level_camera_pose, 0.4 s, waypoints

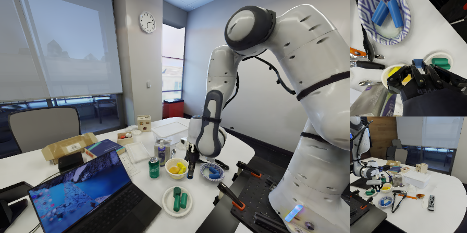R 104 536 528, -4 100 -3, -21 -4 -98, 28. Camera 612, 1 34 94, 100 -3 0
R526634382496600497479496402028

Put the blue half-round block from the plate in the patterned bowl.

R552633399499599485467486407000
